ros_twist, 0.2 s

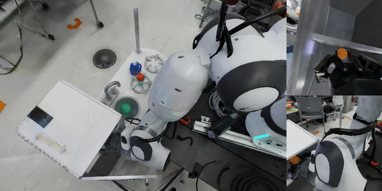R 574 407 245, 93 19 -33, -26 95 -19, 41. Camera 296 435 1062, 22 -33 -92, -83 -56 0

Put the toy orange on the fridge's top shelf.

twist: {linear: {x: 0.023, y: 0.005, z: -0.020}, angular: {x: 0.00, y: -0.01, z: 0.01}}
gripper: {position: 0.001}
